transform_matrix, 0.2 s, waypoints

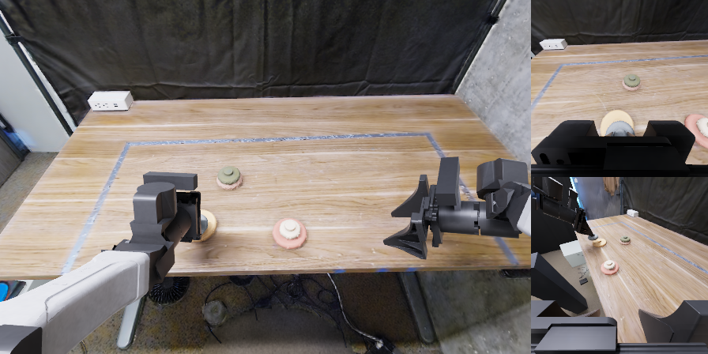R 327 -223 121, 44 76 -48, 87 -50 0, 74. L 388 210 81, 84 -8 -53, -10 -100 -1, 23. Camera 15 49 626, 68 -2 -73, -4 -100 -1
right matrix: 0.242 0.865 0.439 0.327 0.411 -0.501 0.762 -0.223 0.879 -0.004 -0.477 0.121; gripper: 0.074
left matrix: 0.526 -0.099 0.845 0.388 -0.058 -0.995 -0.081 0.210 0.849 -0.006 -0.529 0.081; gripper: 0.023

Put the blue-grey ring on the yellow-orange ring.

left matrix: 0.502 -0.099 0.859 0.394 -0.054 -0.995 -0.084 0.211 0.863 -0.004 -0.505 0.080; gripper: 0.000
